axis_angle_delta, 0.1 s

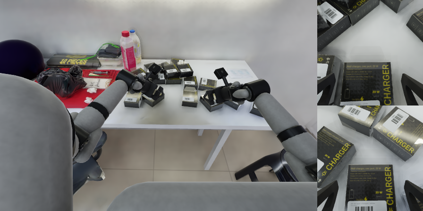R 625 -200 59, 66 29 -70, 41 -91 1, 90. L 662 77 55, 52 -49 -70, -69 -72 -1, 89. Base. Camera 64 63 562, 70 0 -72, 0 -100 0

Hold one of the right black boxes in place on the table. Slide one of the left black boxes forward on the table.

right position: -0.1 -0.3 -1.2; rotation: -0.97 0.20 -0.14 0.5; gripper: 8.9
left position: 0.2 0.4 -0.5; rotation: 0.86 -0.45 0.23 0.5
base: 0.0 0.0 0.0
